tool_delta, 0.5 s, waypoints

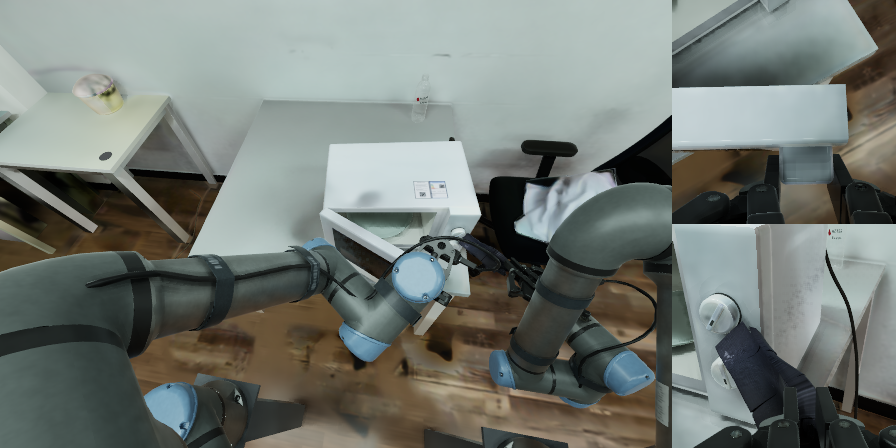R 416 734 330, -26 31 91, 96 -1 28, 12. L 160 691 259, 22 93 30, 80 0 -60, 28. Camera 919, -6 83 55, 100 8 0

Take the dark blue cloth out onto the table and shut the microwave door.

R500500499500500500488 L530501512505501490472
